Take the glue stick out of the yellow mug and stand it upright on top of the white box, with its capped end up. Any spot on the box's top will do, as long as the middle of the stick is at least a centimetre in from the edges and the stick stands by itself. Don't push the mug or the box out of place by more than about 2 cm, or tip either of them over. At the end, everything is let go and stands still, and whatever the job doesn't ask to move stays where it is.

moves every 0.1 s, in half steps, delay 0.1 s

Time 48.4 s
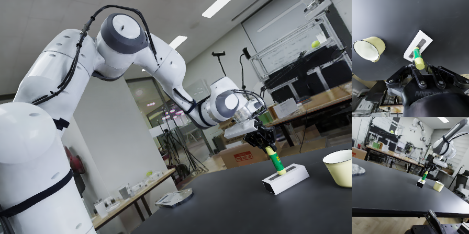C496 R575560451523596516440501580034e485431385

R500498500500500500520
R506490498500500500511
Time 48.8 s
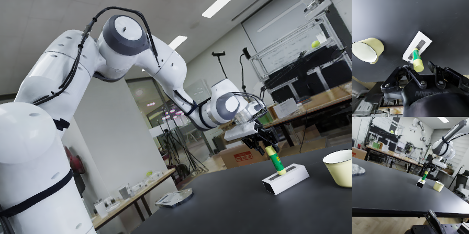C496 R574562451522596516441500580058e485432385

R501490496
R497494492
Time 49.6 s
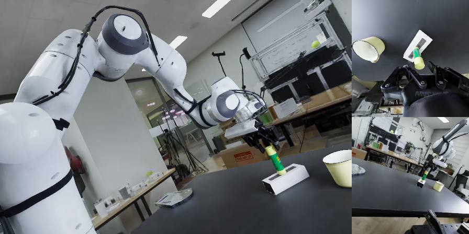C496 R575560451522596516441500581060e485431384

R481436488500498500512
R474416482500498500507
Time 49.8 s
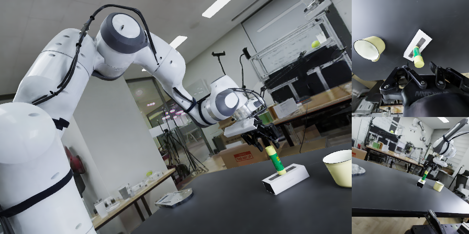C496 R575556451522596516441500581066e484429383

R474408480500498500513
R474406480498498501507
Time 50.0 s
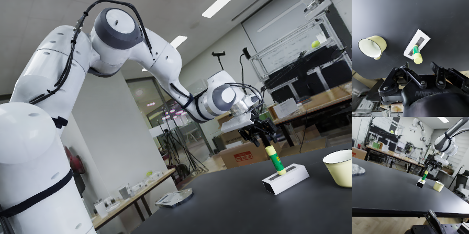C496 R575550451523596517441500581073e481425382

R476416481498498501513
R479428482498498501506
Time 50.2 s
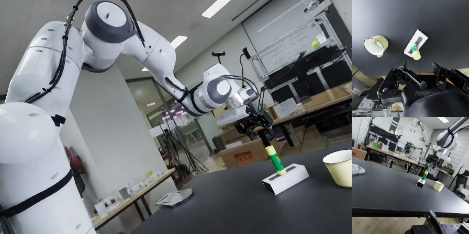C496 R573542450522596517441500581080e479421380

R484458485497498499505
R487482488
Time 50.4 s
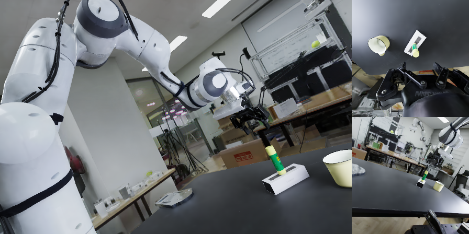C496 R573537449522596517441499581085e477418378

R492500488
R495508491
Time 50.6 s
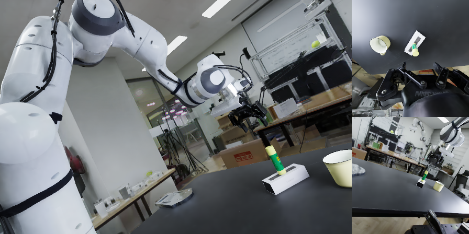C496 R572536449522596517441499581085e476417377

R495508493
R498506494
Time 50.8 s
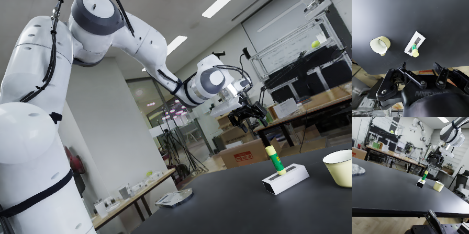C496 R571536449521596516441499581085e476417377

R501504496
hold
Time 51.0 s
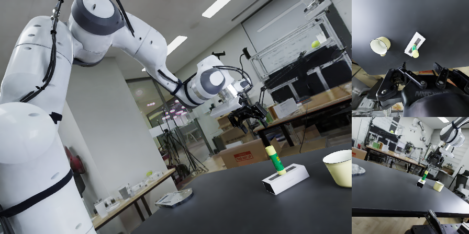C496 R571537448521596516440500580085e476417377

hold
R504498501
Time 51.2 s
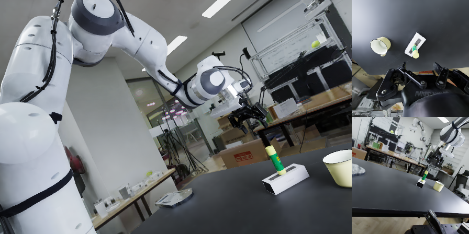C496 R571537448522596516440500580085e476417377

hold
hold
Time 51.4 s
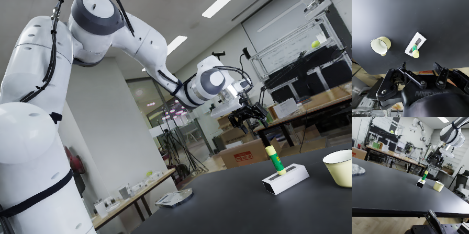C496 R571537448522596516440501580085e476417377

hold
hold
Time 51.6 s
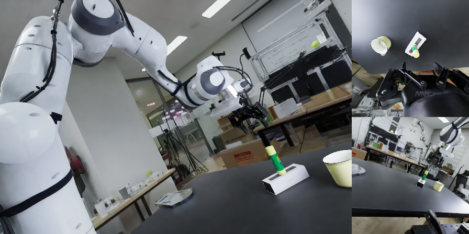C496 R572537448522596516440501580085e476417377

hold
hold
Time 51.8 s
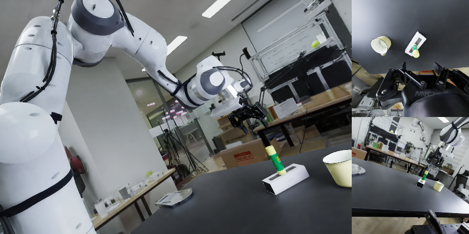C496 R572537448523596516440501580085e476417377

hold
hold
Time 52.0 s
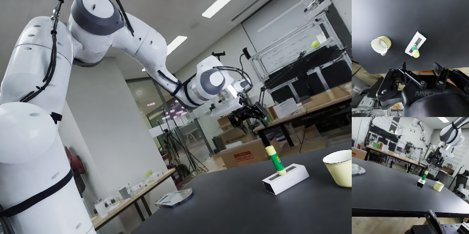C496 R572537448523596516440501580085e476417377

hold
hold
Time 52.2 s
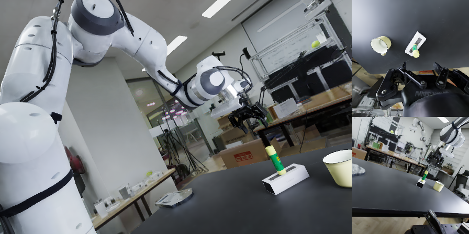C496 R572537448523596516440501580085e476417377

hold
hold
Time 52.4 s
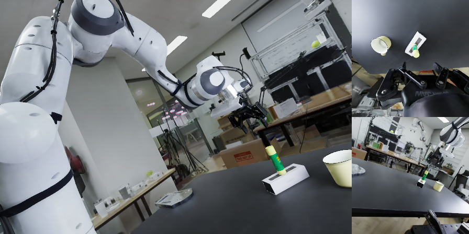C496 R572537448523596516440501580085e476417377

hold
hold
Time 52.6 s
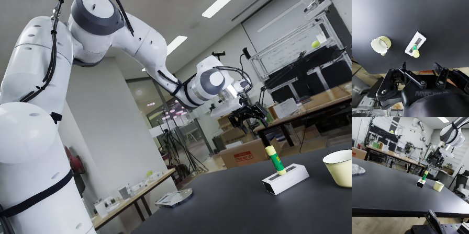C496 R572537448523596516440501580085e476417377

hold
hold
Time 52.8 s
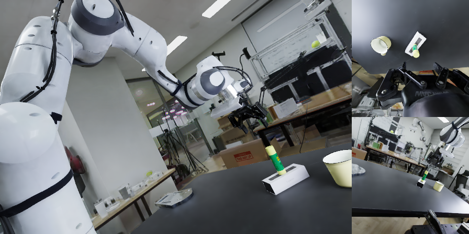C496 R572537448523596516440501580085e476417377

done
